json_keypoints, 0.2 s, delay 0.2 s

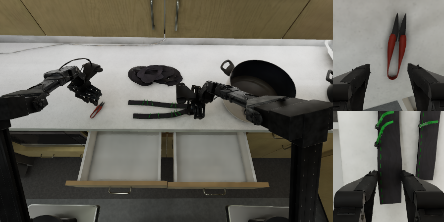R 468 -117 66, 5 28 -96, 100 1 6, 27. L 509 352 64, -2 -1 -100, -36 -93 2, 43. Camera 97 -4 766, 46 -1 -89, 1 -100 1
{"right": {"points": [462.0, -151.0, 180.9, 445.0, -117.6, 64.5, 491.9, -117.0, 67.3]}, "left": {"points": [511.1, 353.2, 183.9, 497.4, 322.4, 64.5, 519.9, 381.5, 63.4]}}

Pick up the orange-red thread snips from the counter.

{"right": {"points": [467.4, -194.0, 141.3, 449.6, -163.9, 25.2, 484.2, -163.9, 25.1]}, "left": {"points": [508.3, 342.5, 180.6, 491.9, 314.1, 60.9, 521.7, 370.4, 60.4]}}
